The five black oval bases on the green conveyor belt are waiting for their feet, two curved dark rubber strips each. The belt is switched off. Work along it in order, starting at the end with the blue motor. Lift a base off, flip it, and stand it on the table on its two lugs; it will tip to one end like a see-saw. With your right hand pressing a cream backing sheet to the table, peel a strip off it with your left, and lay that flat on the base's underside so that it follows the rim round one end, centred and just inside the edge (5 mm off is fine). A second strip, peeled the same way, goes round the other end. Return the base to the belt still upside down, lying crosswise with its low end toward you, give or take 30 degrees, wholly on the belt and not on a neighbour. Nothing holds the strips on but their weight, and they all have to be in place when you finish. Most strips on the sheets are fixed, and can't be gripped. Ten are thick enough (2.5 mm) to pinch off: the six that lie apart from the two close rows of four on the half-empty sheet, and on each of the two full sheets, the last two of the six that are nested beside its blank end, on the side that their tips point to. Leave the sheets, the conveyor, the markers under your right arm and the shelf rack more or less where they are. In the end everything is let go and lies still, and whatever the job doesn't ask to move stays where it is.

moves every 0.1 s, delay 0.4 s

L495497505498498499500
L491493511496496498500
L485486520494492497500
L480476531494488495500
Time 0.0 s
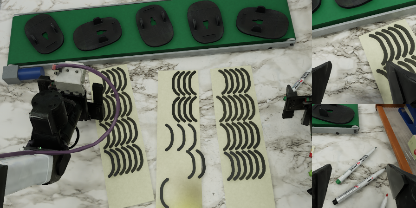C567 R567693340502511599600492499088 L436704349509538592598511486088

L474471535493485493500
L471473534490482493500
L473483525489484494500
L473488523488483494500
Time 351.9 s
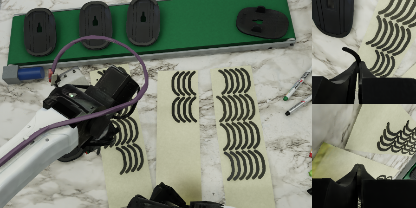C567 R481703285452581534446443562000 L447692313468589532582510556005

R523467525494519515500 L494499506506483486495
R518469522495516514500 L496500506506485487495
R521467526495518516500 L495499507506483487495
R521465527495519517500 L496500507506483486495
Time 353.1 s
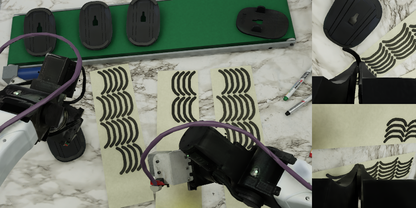C567 R507695303457583536496458591000 L434690318474592528547487587005

R521466528499517515500 L496497509507483487495
R515467524500514514500 L497498509507485488495
R520465529500516514500 L495498509507484487495
R519462531501517515500 L496498510507483487495
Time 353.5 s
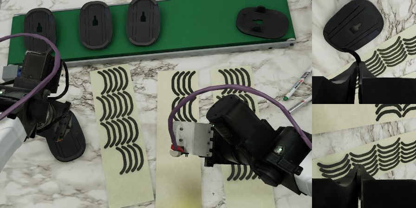C567 R516693309459583537515467593000 L430690320476593526531482593005

R513460529503514515500 L497498509506485488495
R517457535504517515500 L496498510506484488495
R518457536504517515500 L495498512506483487495
R513459533505514514500 L496498512506485489495
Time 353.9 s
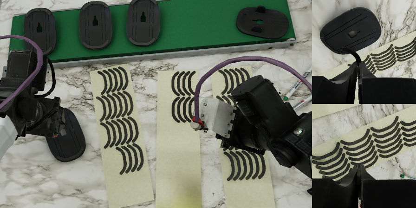C567 R525694313461585535532477592000 L427689322478594526515477596005

R518461536505515513500 L495501514506484489495
R516465533504514512500 L497504515506486489495
R514467531504512511500 L497506515506487489495
R514467531505512510500 L497511515505489491495
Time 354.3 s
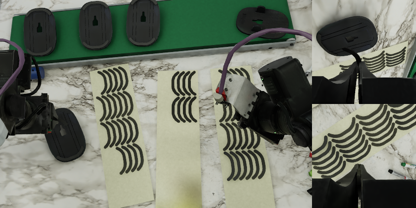C567 R534691318460584536550487586000 L422689323481595525497474597005

R510467528506509509500 L500516514504492492495
R507467526507508508500 L501519513503494493495
R506467526507507507500 L502518512503495493495
R503468523509505506500 L503512510504496494495
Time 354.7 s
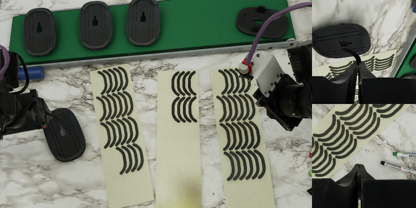C567 R541690324460584538563495577000 L419689326483595525482472594005

R502469522509504505500 L504509509504498495495
R502470521510503504500 L504509508503499495495
R502469522510503504500 L504511508503499496495
R503469523510504504500 L504513507502499496495
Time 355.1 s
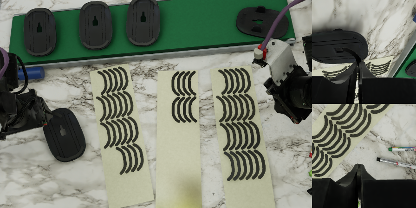C567 R545689327460584537570501572000 L418694328484596524476472593005

R504469524510504504500 L504514506502499496495
R502469522511503504500 L504510506503499496495
R501470521511502504500 L504508505503499496495
R499470520511501503500 L505505505503499496495
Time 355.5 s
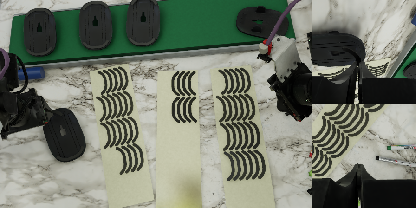C567 R546689327460584537572504570000 L417696329485595525475471592005

R498470519512501503500 L505503504502499496495
R498470519512501503500 L505503504502500496495
R498470520512501503500 L505504503502500496495
R499471519512501502500 L505504503502500496495
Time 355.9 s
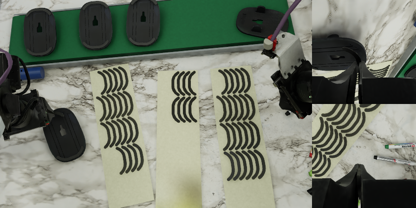C567 R547688328460584537573506568000 L417698330485595526475471592005

R499476515510501502500 L503503501
R499484509507500501500 L502501502
R500491505505500501500
R500497503
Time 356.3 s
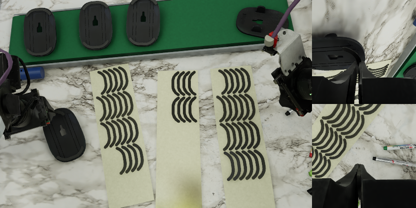C567 R547686330459582539574505568000 L418698330486595527474470592005

hold
hold
R500503498
R500503497
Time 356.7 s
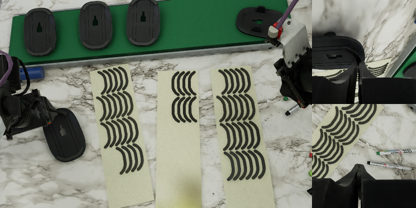C567 R547681333458579545574501567000 L418699331489595528473470592005

R500503497
R500503497
R500503497
R500503497
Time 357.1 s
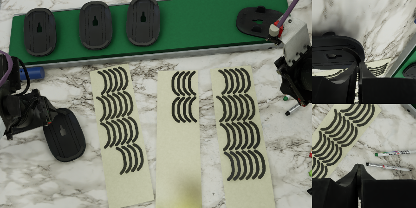C567 R547680334458578547574500567000 L418699331489595528473470592005

R500503498
R500504498 L502501500
R500504498 L504501502
R500503498 L505503504
R500502499 L505505506
L504505507
L503504508
L502503507
L501503506
L501503505
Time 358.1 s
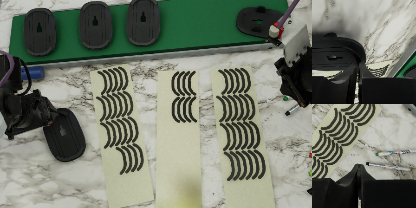C567 R547681333458578546574500567000 L419701331489596526472472592005

L501503504
L501502504
L501501503
L501500503
